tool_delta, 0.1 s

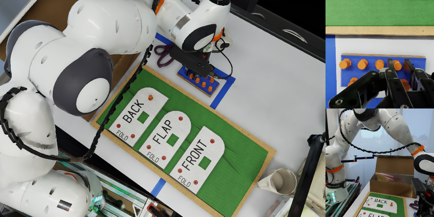R 55 992 414, -16 96 -23, -81 0 58, 21. Camera 1051, -5 96 28, 100 5 0

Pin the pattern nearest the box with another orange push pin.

R491500508500497500499
